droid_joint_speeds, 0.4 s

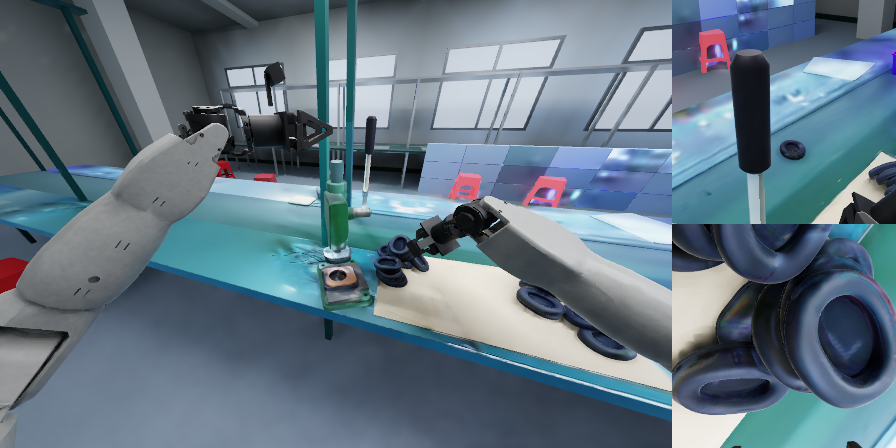R joints -56 -54 46 113 31 -16 79, 636 -209 164, 60 15 -79, 67 45 59, 35. L joints 66 49 -33 -106 82 40 19, 603 91 488, 42 -91 0, -91 -42 0, 58. Torso joints -555. Base. Camera 147 59 506, 88 1 -48, 0 -100 0

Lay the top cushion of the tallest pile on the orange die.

[0.00, 0.00, 0.00, 0.00, 0.00, 0.00, 0.00, 0.61, 0.00, 0.00, 0.00, 0.00, 0.00, 0.00, 0.00, 0.36, 0.000, 0.011, -0.002, 0.011]
